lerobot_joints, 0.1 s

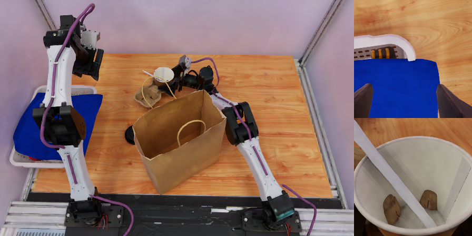R joints 23 168 129 49 -55 14, 565 91 64, 20 97 10, 98 -19 -10, 85. L joints 6 123 135 -76 3 17, 467 360 210, 43 0 -90, -17 -98 -8, 60. Camera -162 11 959, 51 2 -86, 2 -100 0
{"right_j1.pos": 23.1, "right_j2.pos": 168.0, "right_j3.pos": 129.2, "right_j4.pos": 48.9, "right_j5.pos": -54.7, "right_j6.pos": 13.8, "right_grip.pos": 99, "left_j1.pos": 6.4, "left_j2.pos": 123.4, "left_j3.pos": 134.8, "left_j4.pos": -75.7, "left_j5.pos": 3.0, "left_j6.pos": 16.8, "left_grip.pos": 70}

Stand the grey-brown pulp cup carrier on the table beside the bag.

{"right_j1.pos": 20.0, "right_j2.pos": 161.7, "right_j3.pos": 121.2, "right_j4.pos": 51.2, "right_j5.pos": -58.5, "right_j6.pos": 15.0, "right_grip.pos": 100, "left_j1.pos": 6.4, "left_j2.pos": 123.4, "left_j3.pos": 134.8, "left_j4.pos": -75.7, "left_j5.pos": 3.0, "left_j6.pos": 16.8, "left_grip.pos": 70}
